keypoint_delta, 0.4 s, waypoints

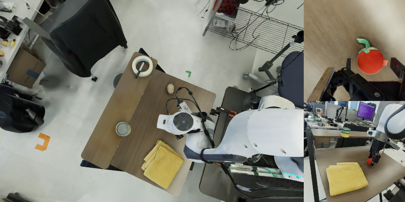R 110 918 56, 0 100 0, 53 0 -85, 77. Camera 949, 0 97 22, 100 0 0

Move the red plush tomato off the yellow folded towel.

R499506500505501497499499503
